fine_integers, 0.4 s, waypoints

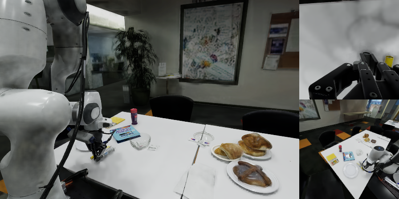R 300 167 23, -5 -1 -100, -6 100 -1, 14. Camera -106 -463 529, 78 56 -28, 58 -82 -3
30021,16651,2347,975,-30946,149,1392

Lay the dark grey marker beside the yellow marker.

30664,17150,1928,581,-31120,14,41
